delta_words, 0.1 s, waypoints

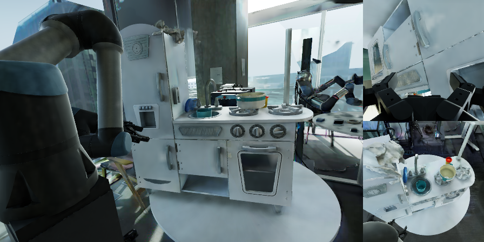R -183 222 725, 73 45 50, -44 -24 86, 85. Camera 646, -2 24 97, 100 10 0

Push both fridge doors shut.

done
